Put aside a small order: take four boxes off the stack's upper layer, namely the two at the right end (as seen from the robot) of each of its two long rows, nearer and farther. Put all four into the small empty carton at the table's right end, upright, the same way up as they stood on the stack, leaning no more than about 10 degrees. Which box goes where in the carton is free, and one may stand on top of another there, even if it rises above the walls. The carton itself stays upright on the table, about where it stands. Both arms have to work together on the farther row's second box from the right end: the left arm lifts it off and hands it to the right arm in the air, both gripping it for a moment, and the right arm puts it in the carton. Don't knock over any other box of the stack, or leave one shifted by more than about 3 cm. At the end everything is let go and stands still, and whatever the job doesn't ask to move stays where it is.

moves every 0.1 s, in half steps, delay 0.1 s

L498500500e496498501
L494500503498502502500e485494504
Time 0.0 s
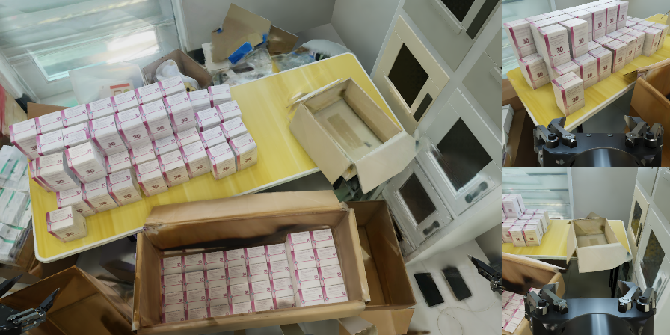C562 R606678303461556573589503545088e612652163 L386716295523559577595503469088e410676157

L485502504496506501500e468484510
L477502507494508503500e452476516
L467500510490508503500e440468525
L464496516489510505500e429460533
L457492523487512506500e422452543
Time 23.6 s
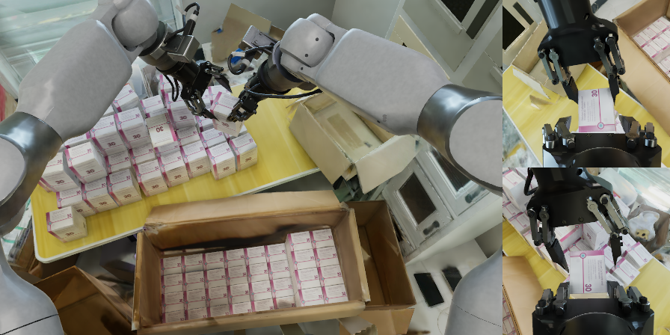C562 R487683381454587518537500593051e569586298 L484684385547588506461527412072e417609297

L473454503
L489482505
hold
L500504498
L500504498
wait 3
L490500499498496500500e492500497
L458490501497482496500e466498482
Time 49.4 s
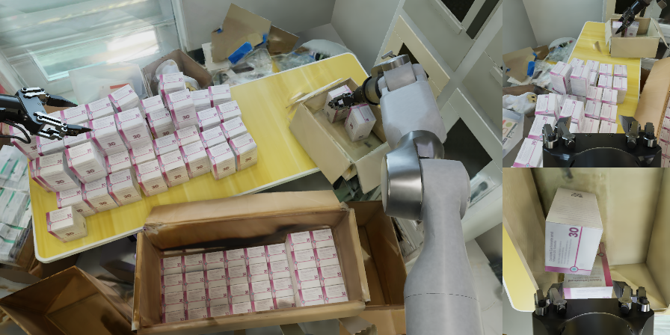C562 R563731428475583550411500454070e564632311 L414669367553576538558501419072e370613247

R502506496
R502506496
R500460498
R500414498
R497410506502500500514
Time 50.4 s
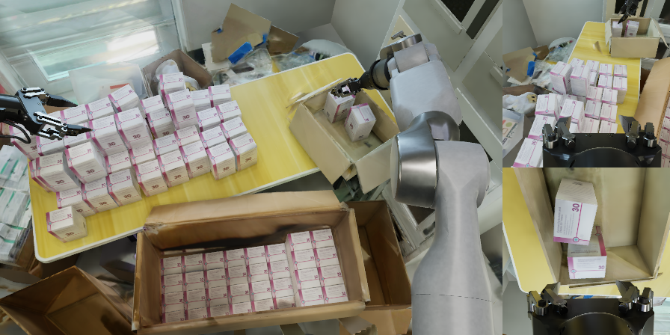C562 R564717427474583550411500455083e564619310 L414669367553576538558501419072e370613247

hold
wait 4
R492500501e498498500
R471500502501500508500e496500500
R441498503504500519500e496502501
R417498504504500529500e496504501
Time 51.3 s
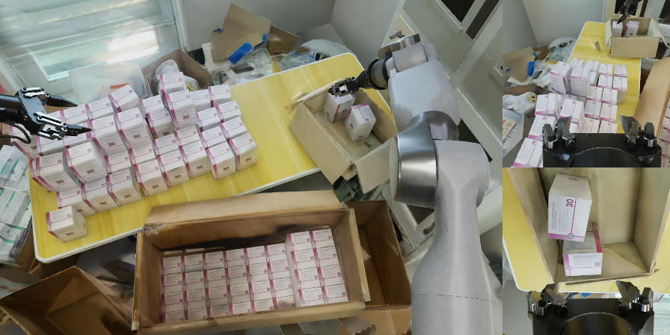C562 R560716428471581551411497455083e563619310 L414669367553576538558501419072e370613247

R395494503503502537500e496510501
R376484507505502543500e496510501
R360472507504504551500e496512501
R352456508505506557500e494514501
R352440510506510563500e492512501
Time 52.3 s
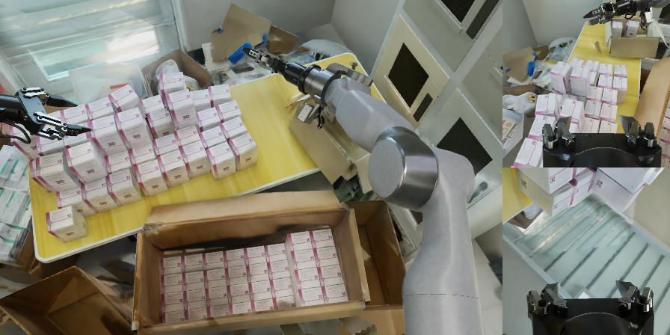C562 R497689435429516568448423464083e560625311 L414669367553576538558501419072e370613247

R451406520492530578500e490522501
R471422521488532577500e490522501
R489436521484534577500e490524501
R502462516477534574500e490522501
R513486512471534571500e492520499
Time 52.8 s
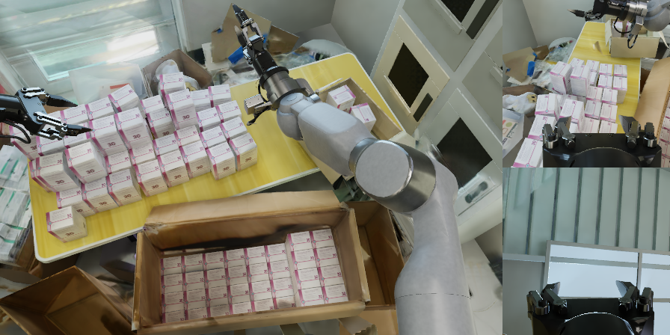C562 R488667441456481588504402481083e558630311 L414669367553576538558501419072e370613247

R514508504467534568500e492520499
R509532493464532566500e490522499
R498552482458530561500e490522499
R487566472455526557500e492520499
R471570460453522555500e492520499
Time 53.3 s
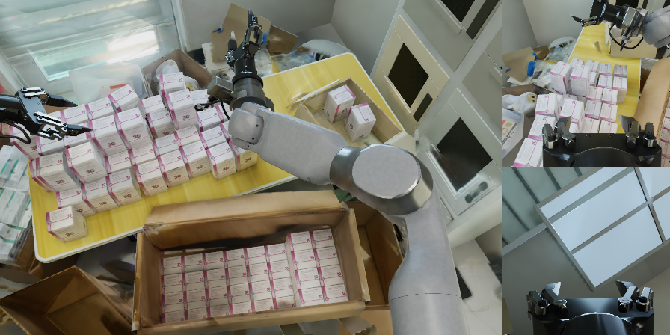C562 R490674440495500600558418503083e555635311 L414669367553576538558501419072e370613247

R458574448451518552500e492520499
R443570438452514548500e492518499
R434562431452508544500e492518499
R425552426455504541500e494516497
R423540424457502537500e492516497
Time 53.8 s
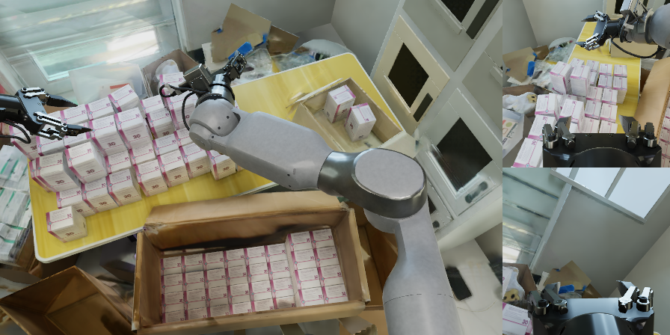C562 R477691425499543590588457522083e553639311 L414669367553576538558501419072e370613247

R421530424462500533500e492516497
R426518428466498530500e494514497
R434510433469496524500e494512497
R445502443475496521500e496508500
R453500454482496518500e496506500
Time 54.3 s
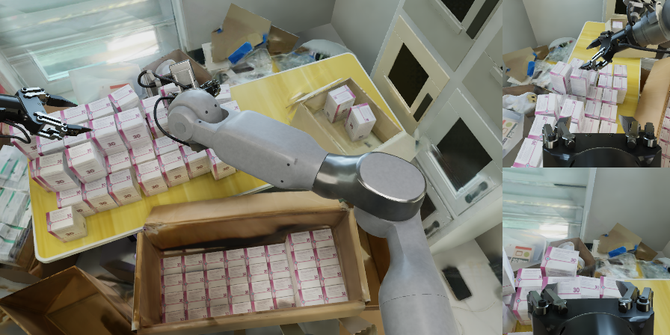C562 R459696407482568572594491532083e552642310 L414669367553576538558501419072e370613247

R468500466487496510500e498506500
R482500480491498505500e496506500
R493500491e498504500
R498502498
hold
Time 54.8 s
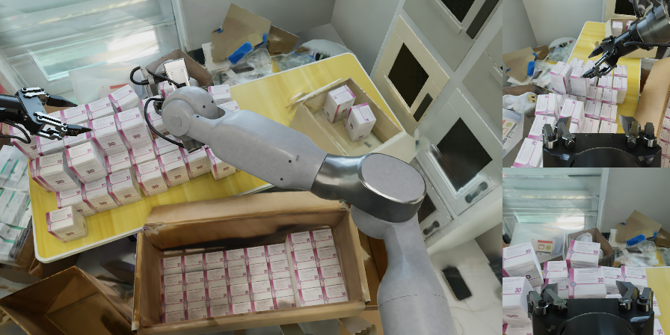C562 R453695401476572565594500535083e551643310 L414669367553576538558501419072e370613247

hold
R502504500
R502504500
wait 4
R500504500
R498510502500496500500
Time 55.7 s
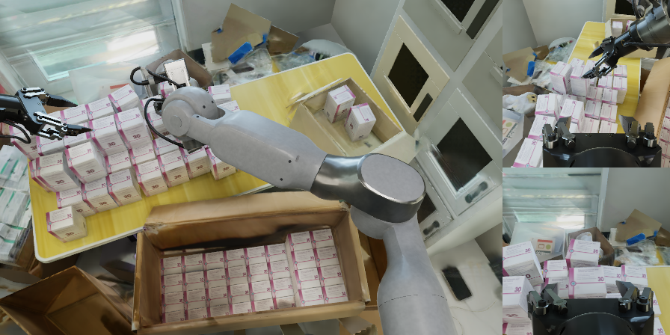C562 R453696401476572565594500534083e551643310 L414669367553576538558501419072e370613247

R497518506e501474504
R501524510e497466506
R504520517
R499522512
R499522510
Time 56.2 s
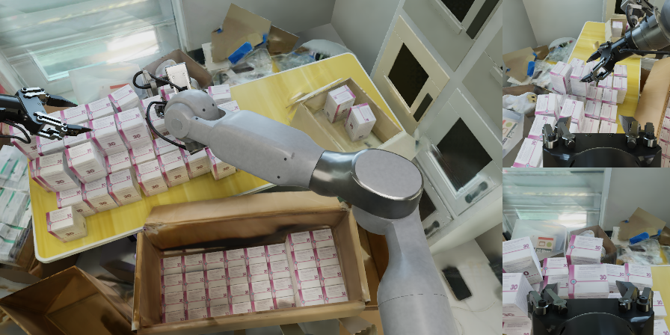C562 R452701402475572564593500536083e550639311 L414669367553576538558501419072e370613247

R501520510e490472503
R499516508e490464503
R503508510
R501506506500500500466
R500502502500500500466
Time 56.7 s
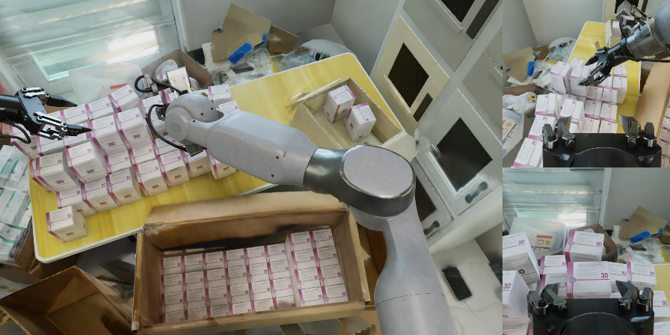C562 R451705404475572564593500536078e548636311 L414669367553576538558501419072e370613247

R500500502500500500476
R500500500500500500489
R500500500500500500489
R500500500500500500489
R502490498
R505482495
R520452484e534454504
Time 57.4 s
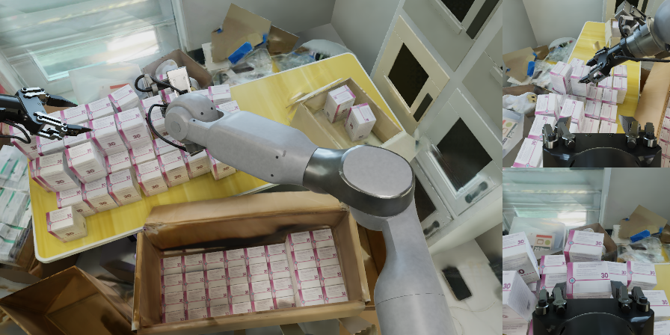C562 R452705404475573564593501536060e548636311 L414669367553576538558501419072e370613247

R533428476e554438503
R522444489
R501484494
R497502494
hold
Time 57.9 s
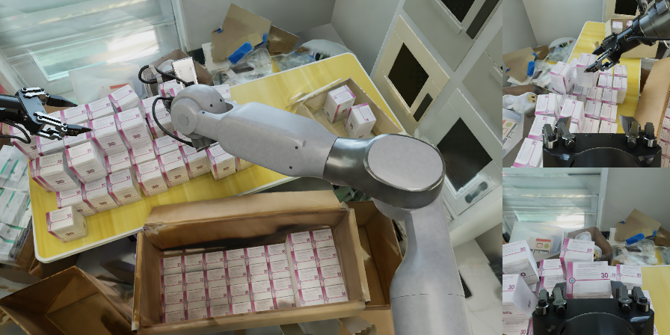C562 R456695401475572564593501536060e555628311 L414669367553576538558501419072e370613247

hold
hold
hold
R507498507502498500490e508500499
R528494522504498502490e526500499
R558490539505496505490e553498497
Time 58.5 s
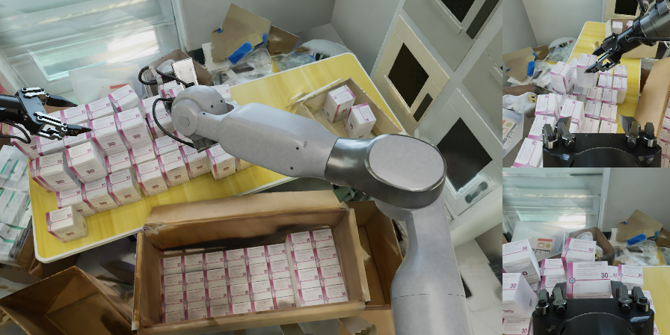C562 R457695401474572564593501537060e557628311 L414669367553576538558501419072e370613247

R586486551507494505490e575498493
R614484555510494503490e594498488
R633484551510492503490e608498477
R650488541508488503490e619496467
R666492527506486501490e625496455
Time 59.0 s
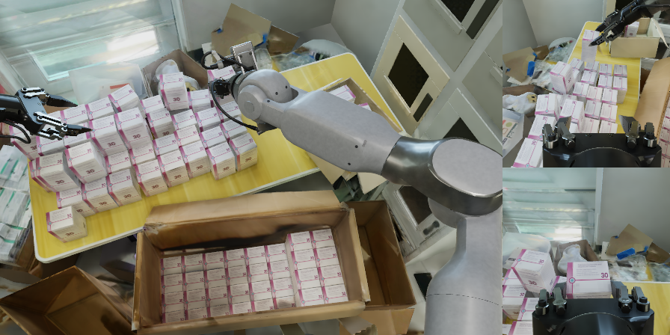C562 R483691414466565568590502544060e579628307 L414669367553576538558501419072e370613247

R678500508504488499490e626498441
R679506484500488496490e622498431
R678514464499486496490e615498422
R672518449497488496490e605498414
R662524434493490495490e592500413
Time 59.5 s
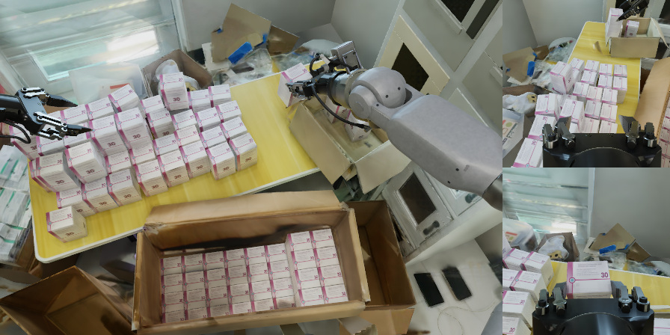C562 R530693411459565564584499555060e610627290 L414669367553576538558501419072e370613247

R640524425491490495490e577500415
R620524426491492495490e562500421
R595520431492494497490e549500434
R567516446494494499490e533500448
R538508469e518500470
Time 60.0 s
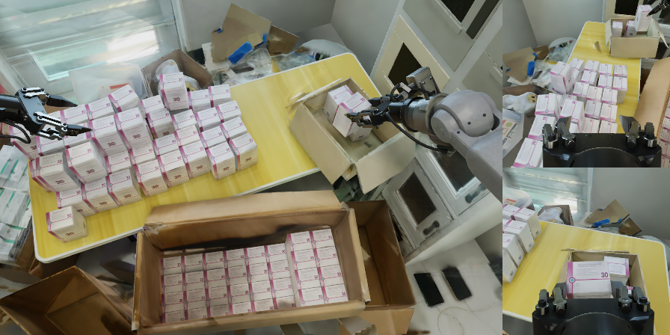C562 R563699394457571556579500561060e627627271 L414669367553576538558501419072e370613247

R514502488e505500489
R500498496
hold
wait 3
L499502510501502504500e505498511
L499514538503504510500e516492536
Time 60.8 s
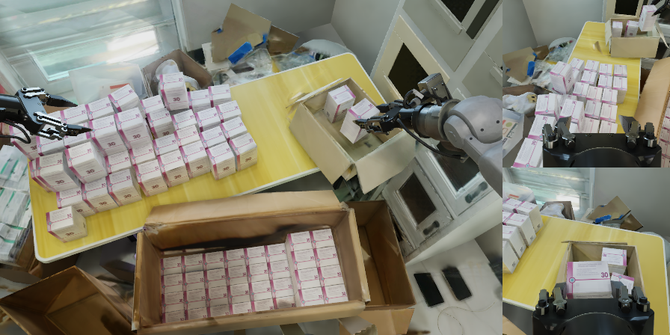C562 R566699391457572554579501562060e629627267 L413669367553576539558501418072e371613249

L507528573504506517500e533488573
L513544602505508523500e554488601
L525556622507510527500e572496620
L542564630508514529500e591506628
L564568629511518528500e605518626
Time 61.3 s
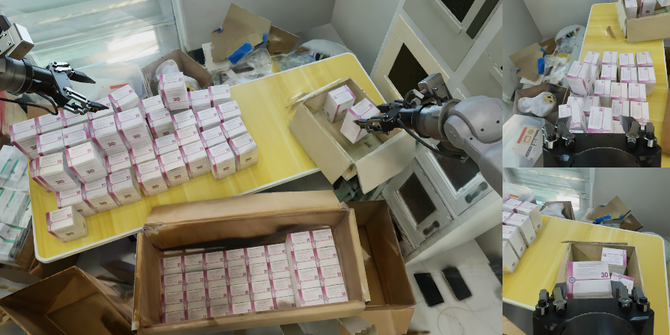C562 R566699391457572554579501562060e629627267 L418678390541582539549516414072e383612269

L580568621513518526500e613528615
L586568601511518524500e613536597
L587560579510516519500e605538576
L571546557506512513500e584534553
L542528532503508506500e553524531
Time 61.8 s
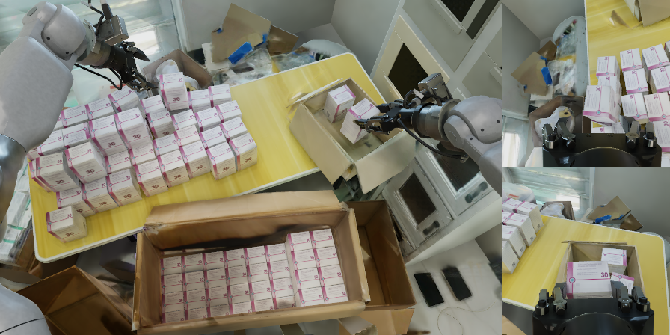C562 R566699391457572554579501562060e629627267 L440693416531585542529534410072e409618294

L512510514e521510511
L495502505
hold
hold
L504504499
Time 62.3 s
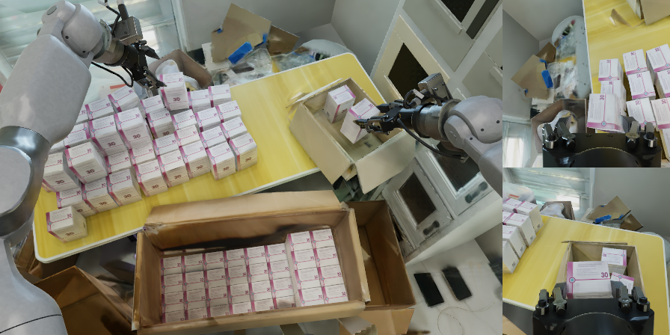C562 R566699391457572554579501562060e629627267 L443695419530585542527535410072e415620298

L502504498
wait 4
R500512500 L504512500
R500522498 L506522501496498500500
R502552498 L506528503
R502570500 L499524506
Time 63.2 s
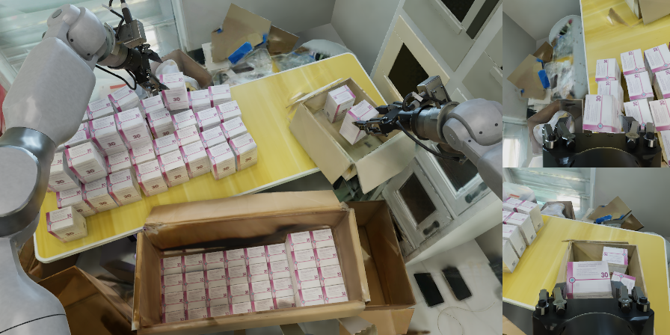C562 R566702391456571555578501562060e629628268 L444699419530586541527534410072e416622298

R502574498e487502521 L495522505
R504572500e485498522 L497522506
R506572503 L501524506
R506568501 L500522504
R504558499 L500522504
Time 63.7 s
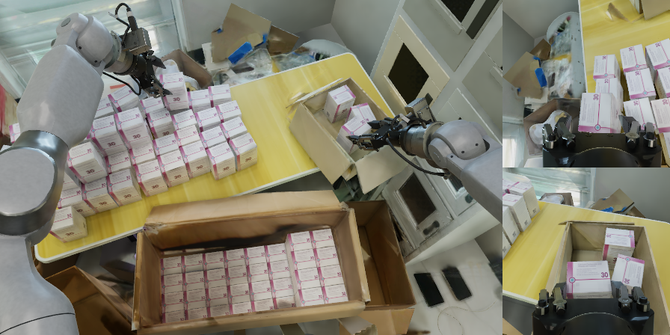C562 R566719391456571555578500562060e627630272 L445705420530586541527533410072e419626300

R502546500 L499524506
R502534500 L501522506
R502524500e490490517 L499520506
R502512502498502500514e490486513 L498508504502500500466
R504504502498502498511 L496502501502500500466
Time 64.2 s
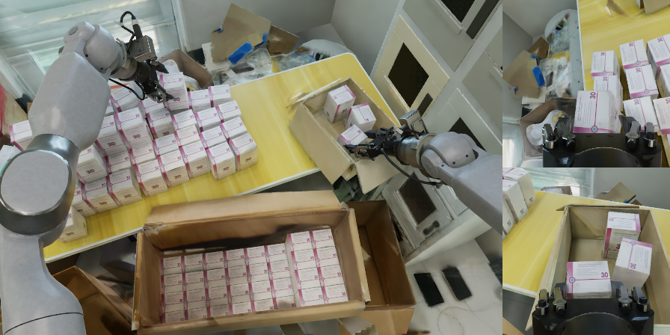C562 R566728390456571554578501562061e625632275 L445710421530586541527533410067e422630301

R504504502498502498508 L496498501500500500477
L496498501500498500479
L496498501500498500480
R502504500 L498498502500500500480
hold
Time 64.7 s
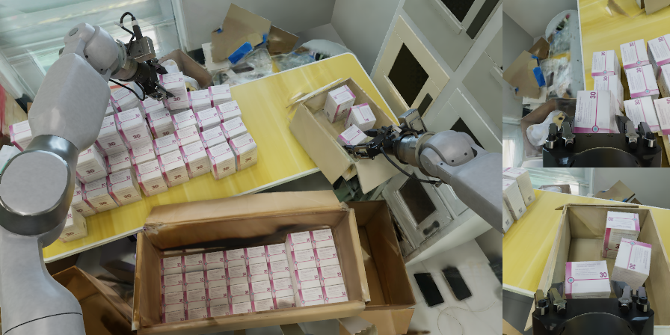C562 R566728391457572554579501562070e624631275 L445710421530586541527534410059e421629301

R500472500 L498486500
R500442500 L498472498
R498424502502500502506 L500430498
R496430500502498502506 L502394498502500500483
R496460498 L502400500502500500484
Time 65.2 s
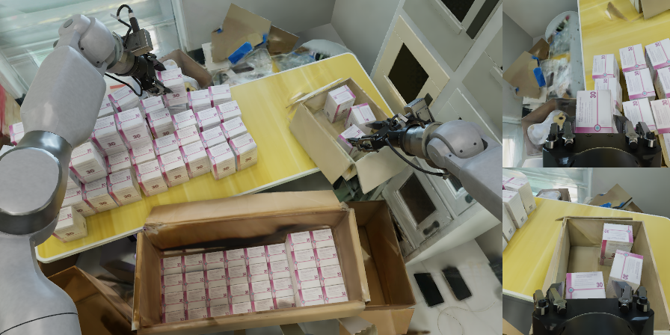C562 R567718391458573554579501561073e626628273 L445702420530586540527533410055e420626300

R496486500 L502432500502500500485
R499502496 L502458500
R500502496 L500474500
R499502496 L498476500
R499502496 L498476498
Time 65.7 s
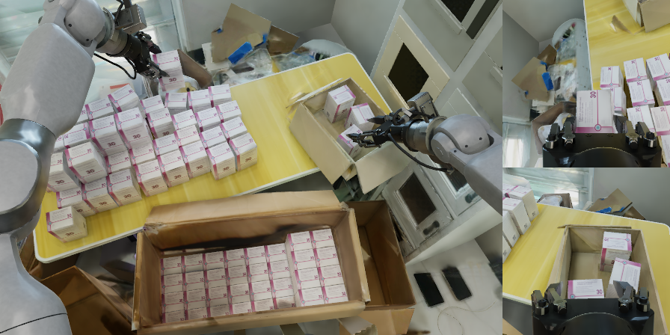C562 R566714391457572555579501561075e627626272 L446690420530586541527534410054e418618299

L498474500
L498478502
L498482500
L498482502
Re498490504 L500484502
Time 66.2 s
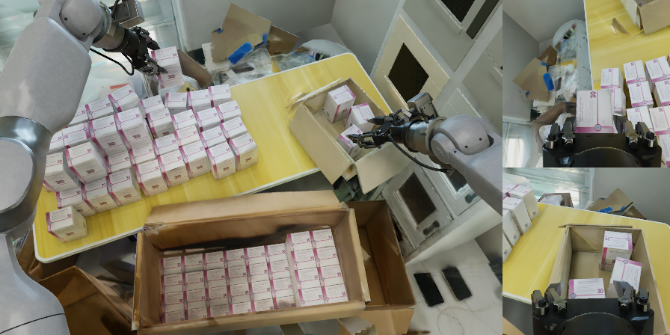C562 R566714391457572554579501562075e627626272 L445686419530586541527534410054e418616298

Re498490504 L500484502
R498496504 L500482502
R498496504 L500486502
L500492502
L500494502
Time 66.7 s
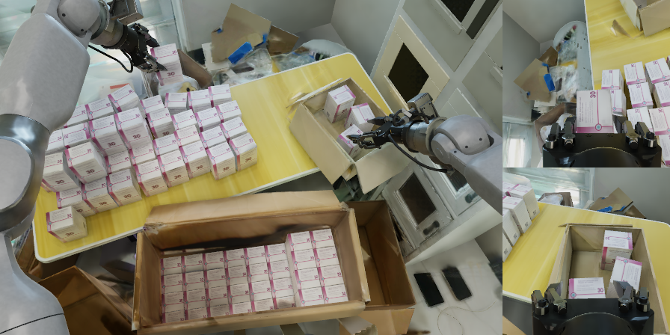C562 R566714390457572554579501562075e626625272 L445684419530586541527534410052e418615298

L500494500
L500494500
hold
hold
hold
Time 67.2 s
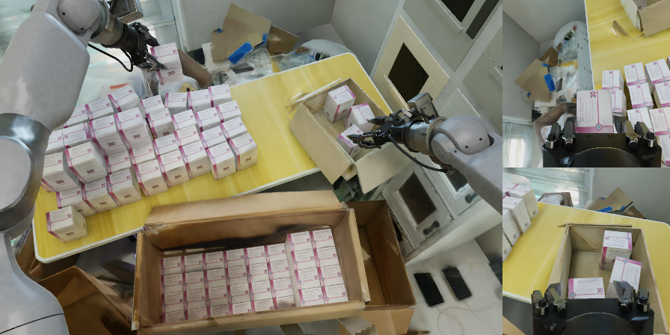C562 R566714391457572554579501562075e626625272 L446683419530586541527534410052e418615298

L542500485496512500490e512498503
L645502438488542499490e529488510
L750502374482574498490e547476512
L681502406488552499490e531482508
L666502382488556502490e533482506
L658504346483566506490e535478506
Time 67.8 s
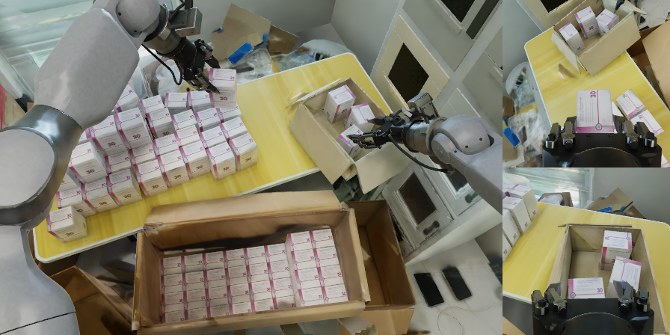C562 R566714391457572554579501562075e626625272 L482684399542589517490524403052e425611300

L651500360487558504490e537480507
L567500436494526501490e518490502
L503500490
L498500504
hold
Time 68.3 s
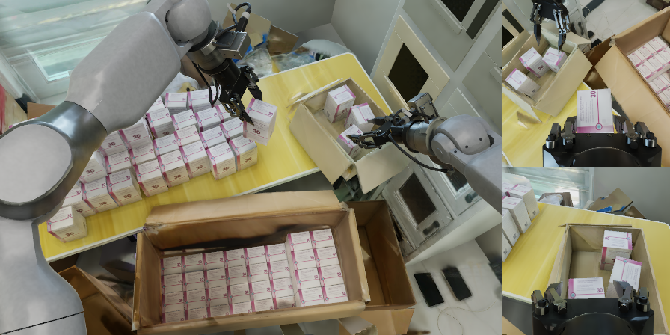C562 R566714391457572554579501562075e626624273 L503684379542591498461516409052e430608301

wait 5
R476490499500496500500e495492507
R420460496496482500500e476472529
R351418485492462497500e453442553
R316382473493452493500e432410564
R324370454492450487500e419386554
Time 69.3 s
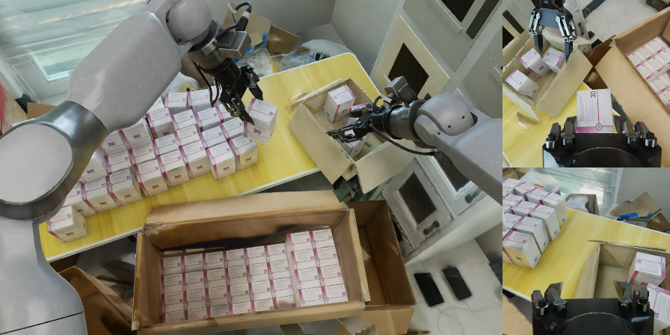C562 R546703388449575542566503575075e619616279 L503684379542591498461516409052e430608301

R353372435491454479500e413374537
R395386434491464475500e415378516
R433412443493474479500e429400501
R468448464498486486500e456438495
R496482487499496492500e485474494
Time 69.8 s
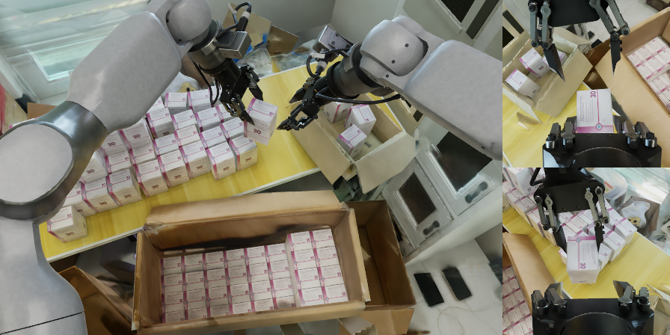C562 R515675373452586519538501592075e600589287 L503684379542591498461516409052e430609301

R503502494
R502506498
R504504500
R502504500
hold
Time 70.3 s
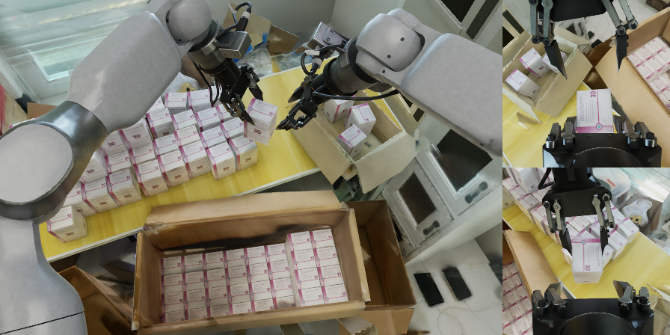C562 R515674372454587517537501593075e598587287 L503684379542591498461516409052e430609301

hold
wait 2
R483506508
R466510514500502500500
R465510510
R479512507500500502491e461476507
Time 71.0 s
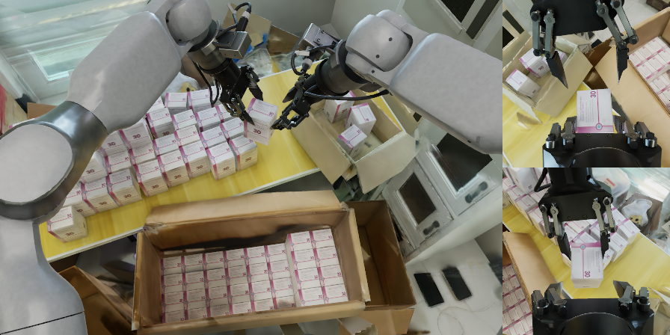C562 R511676374454587518538501593075e595587289 L503684379542591498461516409052e430609301

R487516506500500502491e459470503
R497516508502502498493
R495512505
R492512499
R490512497e471484502
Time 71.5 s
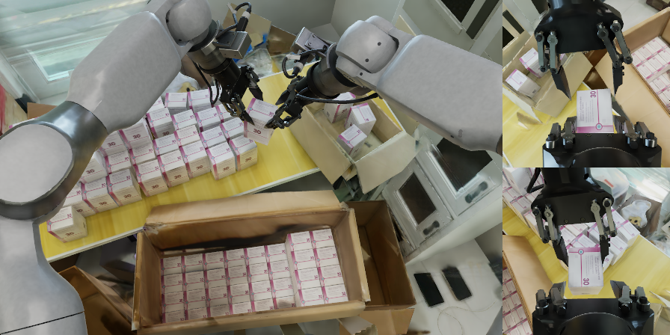C562 R509679376454587519539501592067e589584290 L503684379542591498461516409052e430609301

R492506499e468476500
R500504502
R498506502
R494506501
R494506501e477490503
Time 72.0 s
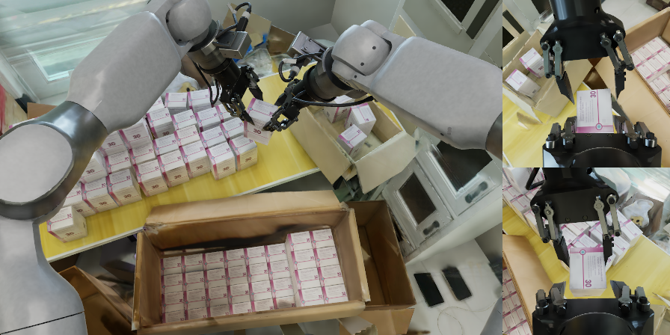C562 R507682375454587518538501592067e585582291 L503684379542591498461516409052e430609301

R496502501500500500471e480488501
R500498502500500498471
R500496500500500500481
R500496500500500500490
R500498500500500500490
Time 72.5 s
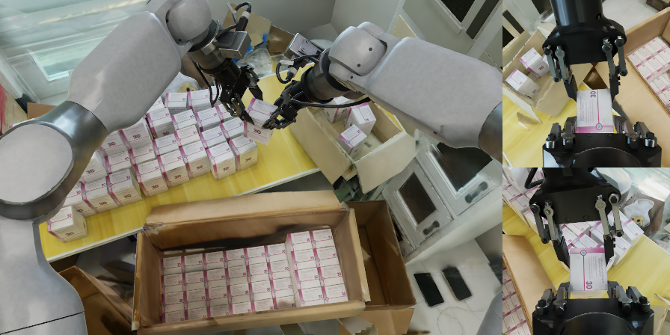C562 R507682376454587518538501592049e582581291 L503684379542591498461516409052e430609301

R500498500500500500490
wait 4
L498500500502500500522
L498500500502500500522
L498500500500500500516
hold
hold
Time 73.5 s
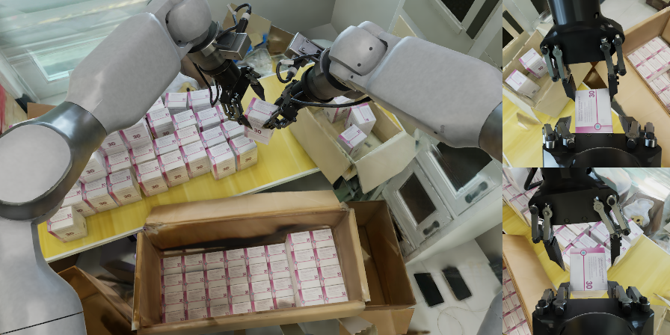C562 R507682376454587518538501592049e582580291 L503684379542591498461516409072e430608301

hold
hold
L484462500
L466424502
L454400510
L454402512
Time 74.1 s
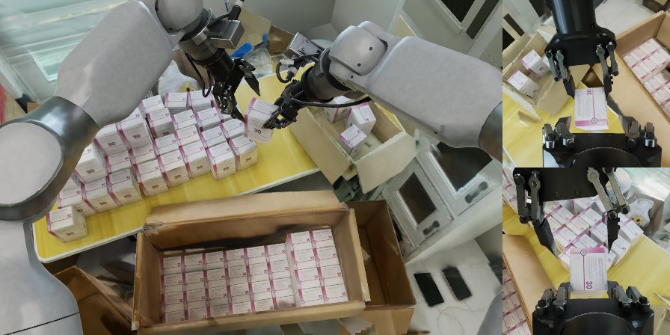C562 R507682376454587518538501592049e582580291 L499675378542591497460516410072e429605300

L475444509
L493480507
Le504492499
hold
hold
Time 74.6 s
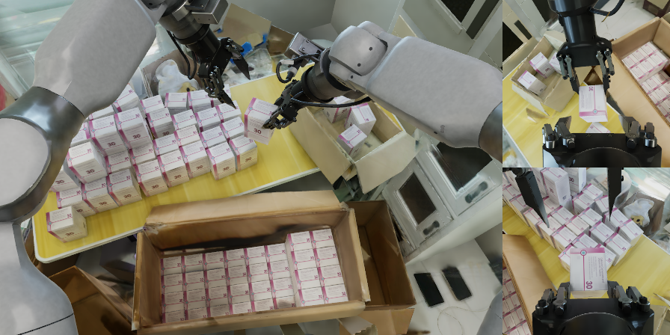C562 R507682376454587518538501592049e582580291 L494666379542591498461516409072e428601298

hold
hold
hold
hold
hold
hold
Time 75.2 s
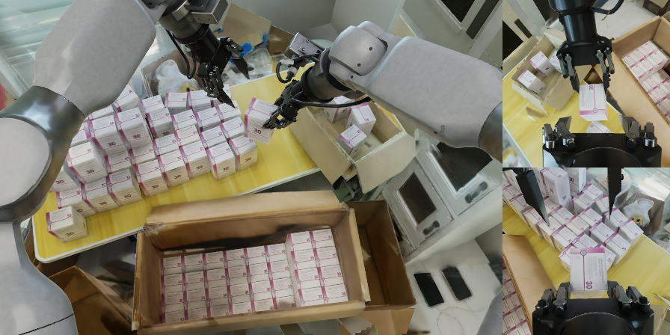C562 R507682376454587518538501592049e582580291 L494666379542591498461516409072e429600298

L501504504500496500500e502498500
L504518519502488500500e502500500
L504538535504480500500e504504502
L500560548504472502500e507508505
L484582563505462505500e509512507
